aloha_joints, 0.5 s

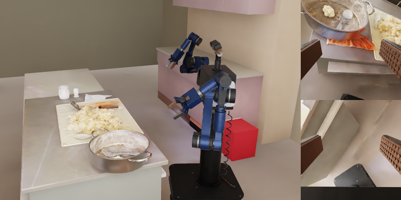R joints 98 -43 -147 -57 -143 -82, 251 -504 219, 56 2 -83, -53 -76 -37, 75. L joints -95 -67 -144 102 -129 147, 327 525 226, 79 -1 -61, 28 -88 38, 75. Torso joints 30. Base. Camera 486 2060 863, -3 -94 -34, -100 3 0
[-1.654, -1.166, -2.511, 1.777, -2.244, 2.565, 1.00, 1.704, -0.743, -2.571, -0.990, -2.500, -1.438, 1.00, 0.030, 0.000, 0.000, 0.000]

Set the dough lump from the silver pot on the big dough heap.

[-1.654, -1.166, -2.510, 1.777, -2.244, 2.565, 1.00, 1.704, -0.743, -2.571, -0.990, -2.500, -1.438, 1.00, 0.030, 0.023, -0.010, -0.041]
